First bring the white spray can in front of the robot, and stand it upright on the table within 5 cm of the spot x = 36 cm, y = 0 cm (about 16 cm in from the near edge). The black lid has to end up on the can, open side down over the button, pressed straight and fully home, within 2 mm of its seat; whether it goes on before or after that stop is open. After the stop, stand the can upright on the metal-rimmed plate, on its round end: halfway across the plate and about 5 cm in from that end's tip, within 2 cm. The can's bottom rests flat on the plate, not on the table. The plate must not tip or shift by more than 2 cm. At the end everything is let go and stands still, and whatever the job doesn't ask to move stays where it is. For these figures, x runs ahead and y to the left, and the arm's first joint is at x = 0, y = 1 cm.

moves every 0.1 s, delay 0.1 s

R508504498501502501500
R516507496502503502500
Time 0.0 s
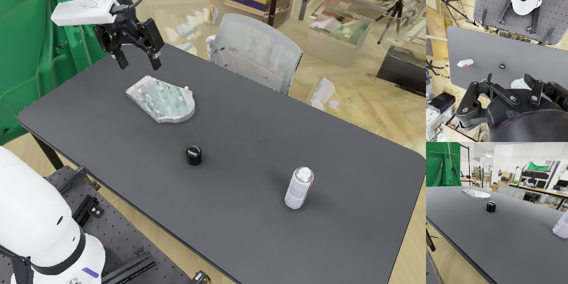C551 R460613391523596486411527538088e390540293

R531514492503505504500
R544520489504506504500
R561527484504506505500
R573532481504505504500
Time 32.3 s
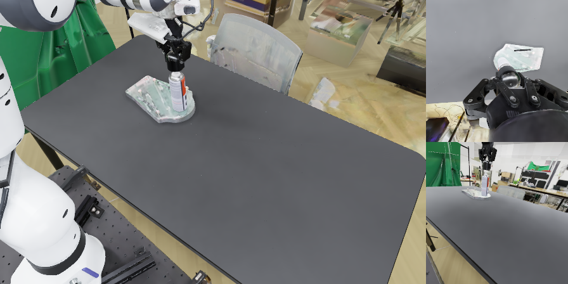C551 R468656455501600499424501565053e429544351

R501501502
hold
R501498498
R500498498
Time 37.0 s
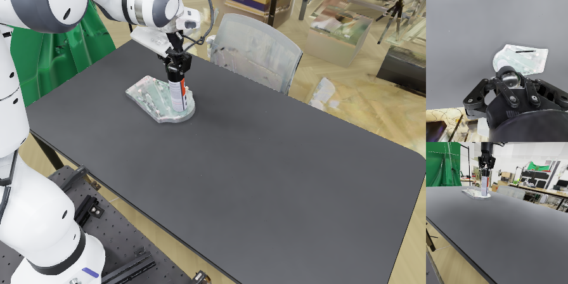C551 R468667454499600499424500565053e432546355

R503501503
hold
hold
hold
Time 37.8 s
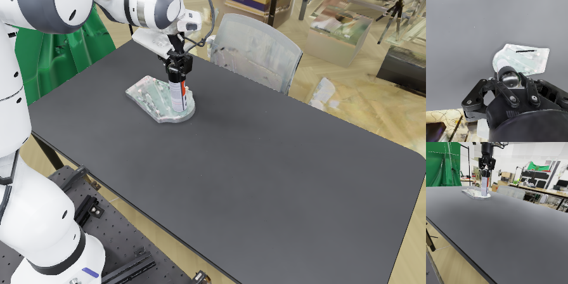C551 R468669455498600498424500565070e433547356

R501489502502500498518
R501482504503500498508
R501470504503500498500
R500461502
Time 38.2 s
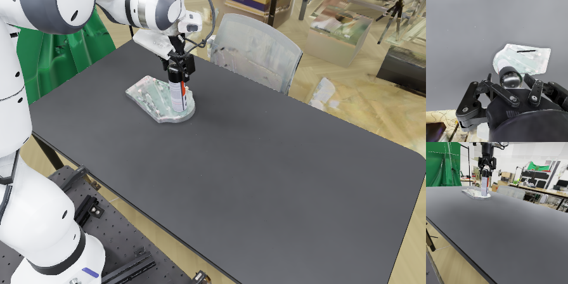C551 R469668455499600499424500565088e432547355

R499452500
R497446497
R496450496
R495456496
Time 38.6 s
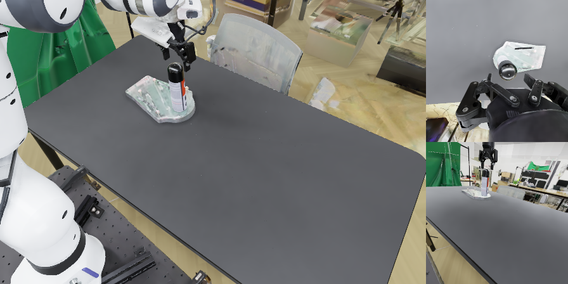C551 R470656456501600500424501565088e430545352

R494470496
R493482496
R493490497
R492494497
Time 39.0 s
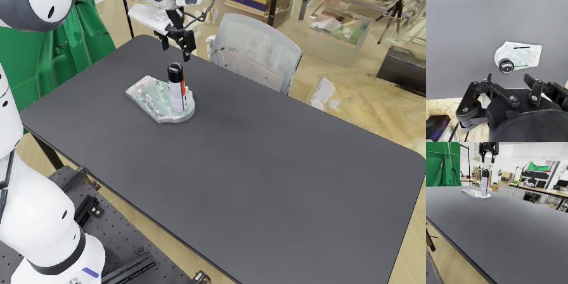C551 R470650456502600500424501565088e429543350

R493494497
R493494497
R493494498
R493494499
R495495499
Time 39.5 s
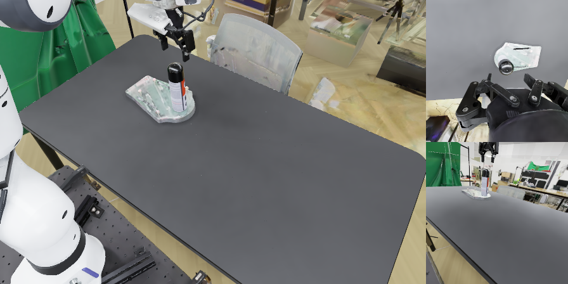C551 R469649456501600500424501565088e429543349

R497498499
hold
R500502499
R500502499
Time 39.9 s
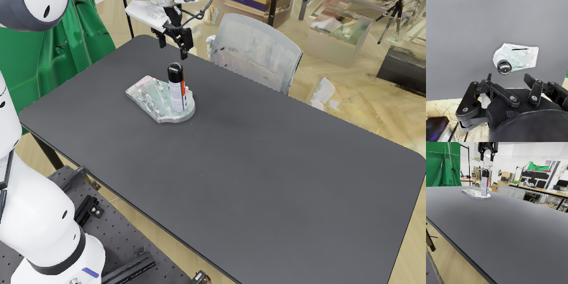C551 R468648456500600500424500565088e428542349

R500502499
R501502499
hold
hold
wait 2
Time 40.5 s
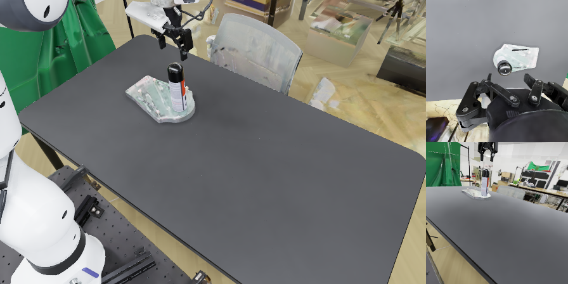C551 R468648455500600500424500565088e428542349

hold
hold
hold
hold
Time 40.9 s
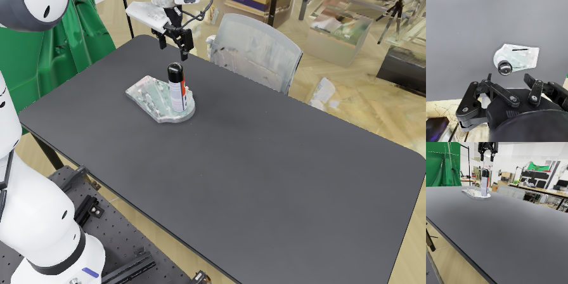C551 R469648455500600500424500565088e428542349

hold
hold
hold
hold
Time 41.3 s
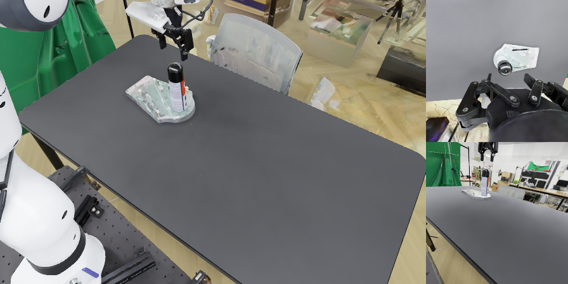C551 R469648455500600500424500565088e428542349

hold
hold
hold
hold
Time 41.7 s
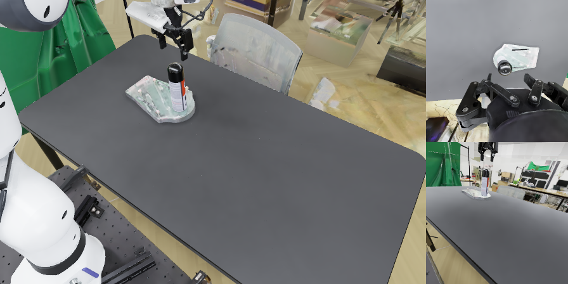C551 R469648455500600500424500565088e428542349

done
